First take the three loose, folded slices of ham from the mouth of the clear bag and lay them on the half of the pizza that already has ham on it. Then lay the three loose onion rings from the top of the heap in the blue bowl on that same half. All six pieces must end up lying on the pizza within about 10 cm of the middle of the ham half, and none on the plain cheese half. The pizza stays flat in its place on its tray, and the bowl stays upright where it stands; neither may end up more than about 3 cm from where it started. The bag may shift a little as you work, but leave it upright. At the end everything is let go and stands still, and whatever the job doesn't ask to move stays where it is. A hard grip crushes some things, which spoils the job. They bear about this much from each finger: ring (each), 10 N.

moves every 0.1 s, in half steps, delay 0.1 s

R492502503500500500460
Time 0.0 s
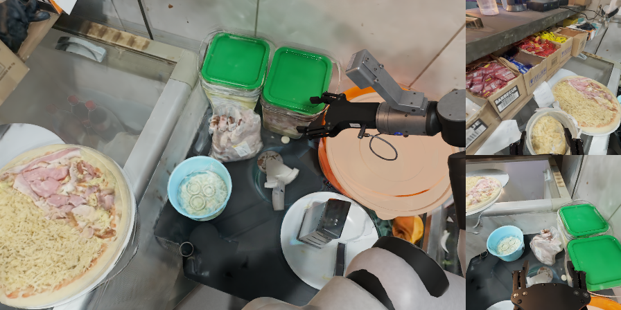C567 R536644332427558535545503589071e603636237 L361610211475559577595500531071e431605109

R485504505500500500460
R468510511500500500467e510488514
R455514517500500500486e510490525
R441522516
R430520521
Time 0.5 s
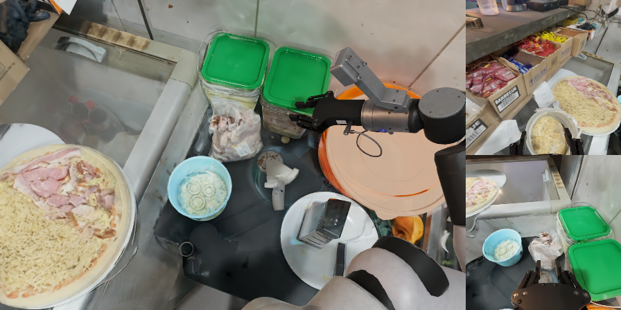C567 R529646335427558536546502589026e603635241 L361610211475559577595500531071e431605109

R418520525
R414522530
R410522530
R407524531
R407522531501488496500e486494589
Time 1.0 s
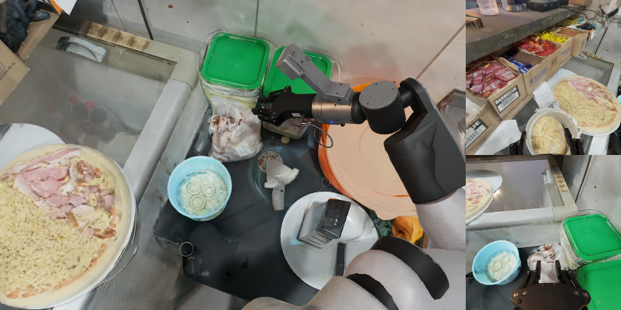C567 R509653343427558536546502589025e600639257 L361610211475559577595500531071e431605109

R410522530505480493500e490472601
R422524530509472486500
R428528526509464482500
R439528526513454477500
R450528524514448473500
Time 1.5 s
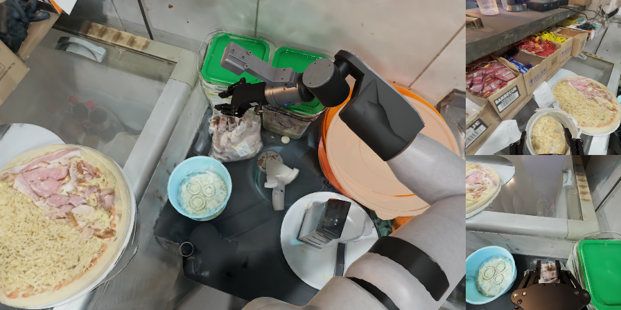C567 R488660350426564522523494597025e596630282 L361610211475559577595500531071e431605109

R468524518514450473500
R493510519514466480500
R491506518517460479500
R490512509517442472500
R481504506516432474500
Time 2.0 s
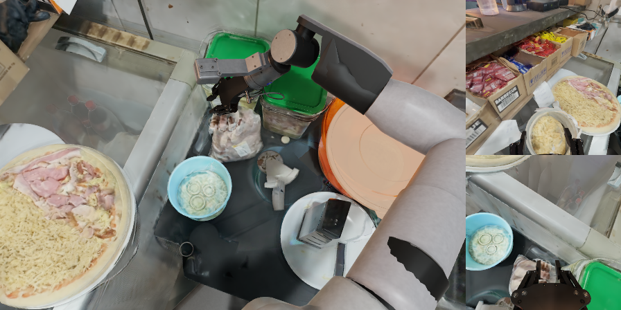C567 R484668352440580499475482595025e586615302 L361610211475559577595500531071e431605109

R482502508518432475500
R485508505519434473500
R493510508520436471500
R503512514523434468500e428386548
R507512515523434466500e421394541
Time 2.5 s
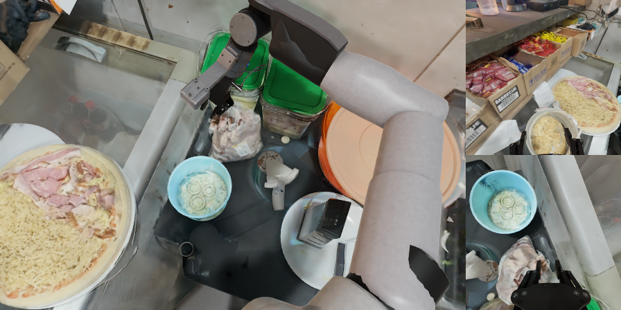C567 R482674350466592483424484563025e568611314 L361610211475559577595500531071e431605109

R506510517523434466500e416406530
R504504519521444472500e426428519
R499500515516460480500
R502502507509476488500
R500506500504484491500
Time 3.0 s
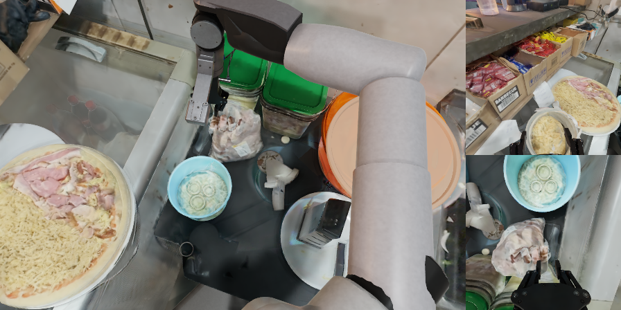C567 R483677352495599488402497520025e553595319 L361610211475559577595500531071e431605109

R501502503502492494500e483480500
R499500502e492486499
hold
hold
hold
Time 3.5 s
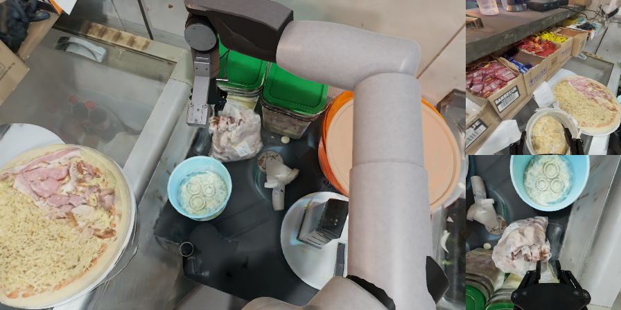C567 R483677353498599489401500515025e550593320 L361610211475559577595500531071e431605109

R501522503500502500500
R502542505500506500500
R507562503499508497500
R507570503499508497500
R506562502498506499500e482508502
R506552500e482502502
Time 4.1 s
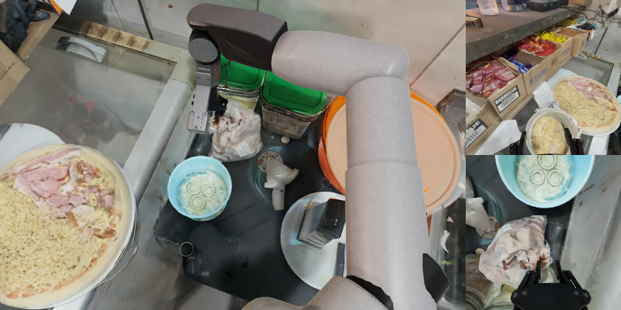C567 R483689354497599490402499521025e548596320 L361610211475559577595500531071e431605109

R507524503
R504506501
hold
hold
hold
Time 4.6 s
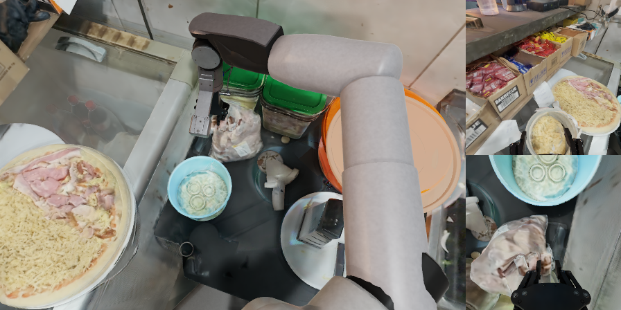C567 R483693355497599490402500521025e546597320 L361610211475559577595500531071e431605109

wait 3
R501504498
R501506498
R500506500
R500506500
R500508500e489488500
R500508500e487484500
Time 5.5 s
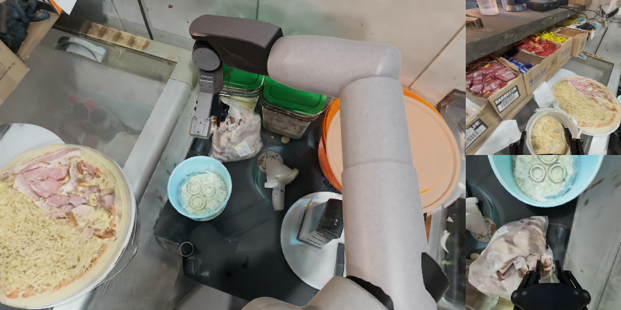C567 R483695354497599489402499521025e545597320 L361610211475559577595500531071e431605109

R501502503
R501504503
R501504503
R501504503
hold
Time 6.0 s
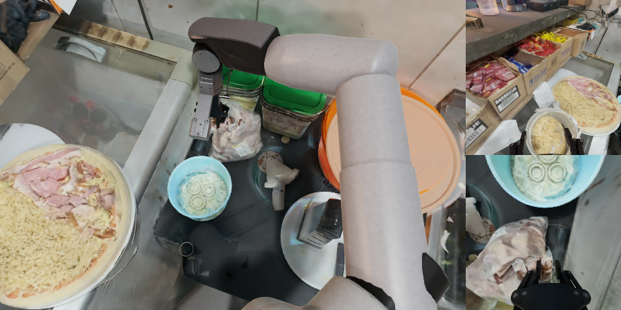C567 R483696354497599489402500521025e543595320 L361610211475559577595500531071e431605109

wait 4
R500500500
R497502501
R493504502
R489506500
R492510499
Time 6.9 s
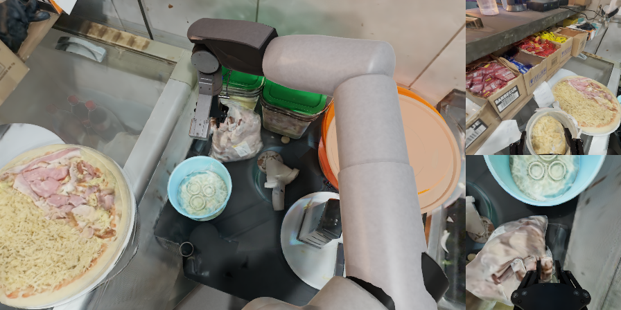C567 R483697355498599490402500521025e542596320 L361610211475559577595500531071e431605109

R496512500
R498506499500502500494e492494499
R498502499500502500494e494492500
R498502499500500500488
R496500499500500500489
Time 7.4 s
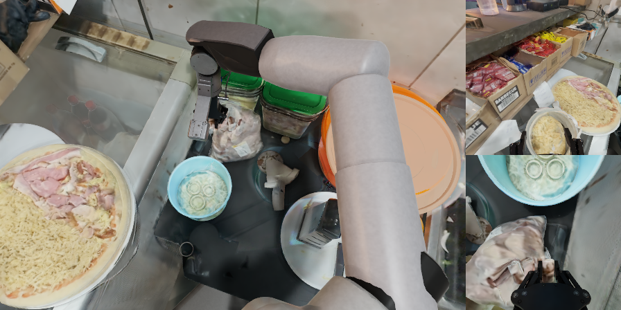C567 R482699355498599490402500522019e541596320 L361610211475559577595500531071e431605109

R498500499500500500492
R498500499500500500494
R498500499500500500494
R498500499500500500504
hold
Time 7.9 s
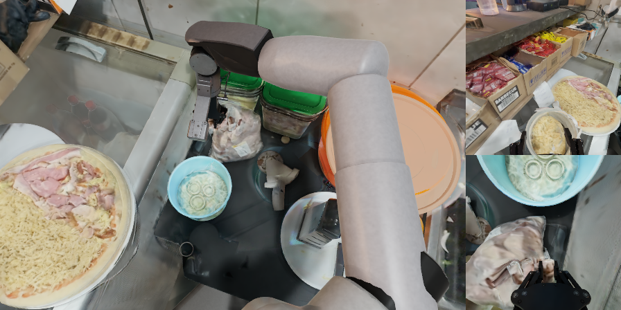C567 R482699355498599490402500522017e541595320 L361610211475559577595500531071e431605109

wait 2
R501476503
R500454504
R500422511
R500404511
R497384507506500507500
R496372500509500510500
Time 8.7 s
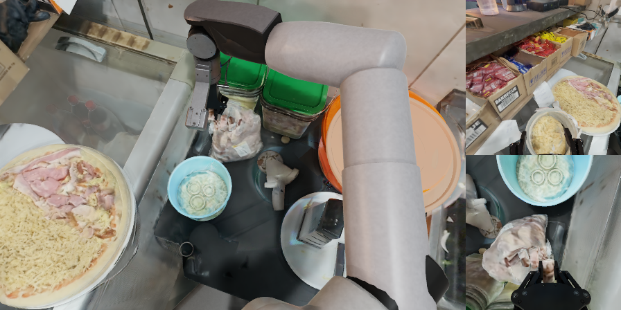C567 R483684355499599489402501522017e544589320 L361610211475559577595500531071e431605109

R453392476508500512500
R414418457508500512500
R390450441507498509500
R383470441508498507500
R381480436508496507500e426474493
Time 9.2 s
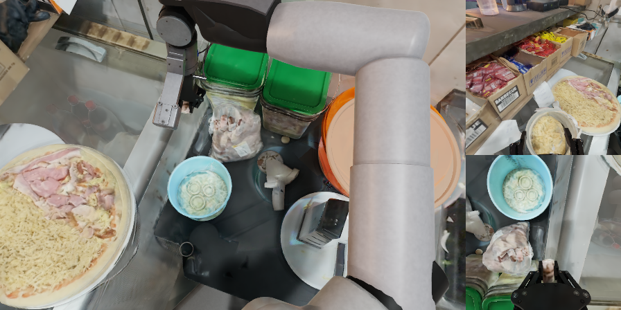C567 R467664347491599496403492524017e544580318 L361610211475559577595500531071e431605109

R382482434506496507500e421478489
R386482440507498505500
R381482440508498507500
R381484436507498509500
R382484434505498508500
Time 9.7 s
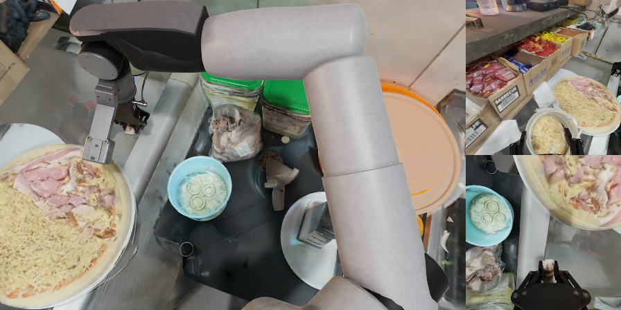C567 R437660331485599502404484522017e523577314 L361610211475559577595500531071e431605109

R383484437506498507500
R381484436506500507500
R398498442504500506500
R414512450504498506500
R436530465
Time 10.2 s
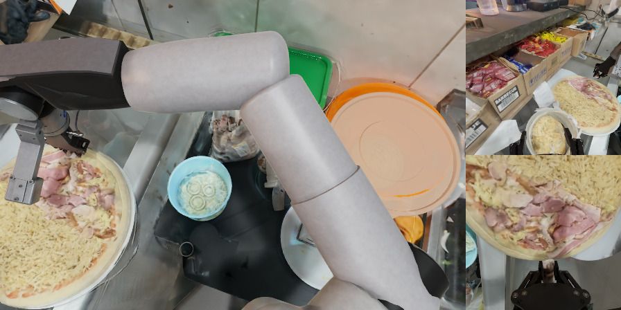C567 R409658316479597507405478522017e502578305 L361610211475559577595500531071e431605109

R449540470
R465542480
R474540484
R489524494
R498508499
